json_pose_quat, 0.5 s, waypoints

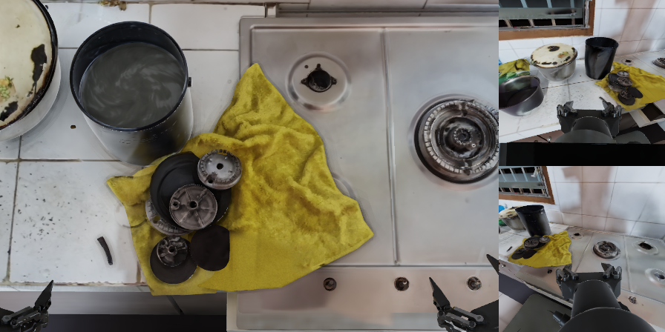R 316 -318 129, 77 29 -57, 37 -93 2, 89. L 304 306 112, 74 -20 -64, -25 -97 2, 89. Camera 125 -22 1222, 30 0 -95, 1 -100 0
{"right": {"position": [0.316, -0.318, 0.129], "rotation": [0.078, -0.869, -0.173, -0.458], "gripper": 0.089}, "left": {"position": [0.304, 0.306, 0.112], "rotation": [0.060, 0.898, -0.110, 0.421], "gripper": 0.089}}

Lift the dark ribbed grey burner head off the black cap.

{"right": {"position": [0.400, -0.229, 0.154], "rotation": [0.206, -0.782, -0.435, -0.395]}, "left": {"position": [0.371, 0.142, 0.106], "rotation": [0.034, 0.946, -0.196, 0.256]}}
